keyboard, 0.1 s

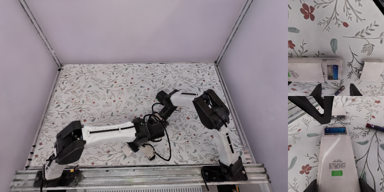R 47 869 352, -62 56 -55, -66 -1 75, 54. L -25 830 266, -8 98 17, -75 5 -66, 37. Camera 889, 1 83 55, 100 -1 0

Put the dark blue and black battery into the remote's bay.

R> x41 L> a8 r5 w9 k2 e5
